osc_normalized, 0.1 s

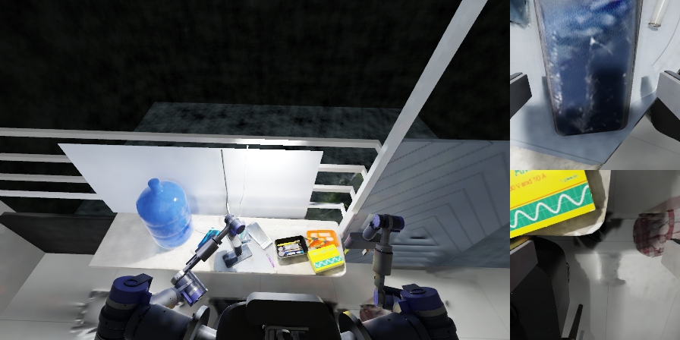R 414 -475 216, -1 0 -100, 1 -100 0, 90. L 465 179 58, -12 -7 -99, -85 -51 14, 90. Camera -116 64 1354, 70 1 -71, 3 -100 1

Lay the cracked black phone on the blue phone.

[0.000, 0.000, 0.000, 0.000, 0.000, 0.000, -1.00, 0.000, 0.003, -0.003, 0.000, 0.000, 0.000, -0.99]
